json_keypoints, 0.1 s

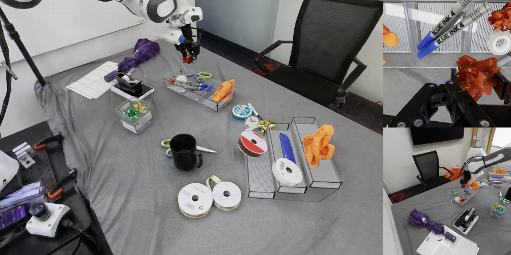R 796 77 152, 19 3 -98, -18 98 0, 49. Camera 276 -715 625, 39 62 -68, 81 -59 -7
{"arm": {"points": [774.0, 72.9, 269.3, 802.7, 43.1, 151.5, 790.0, 111.0, 151.5]}}

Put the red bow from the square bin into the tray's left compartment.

{"arm": {"points": [766.6, 122.9, 231.3, 793.0, 112.6, 113.8, 787.5, 142.2, 113.8]}}
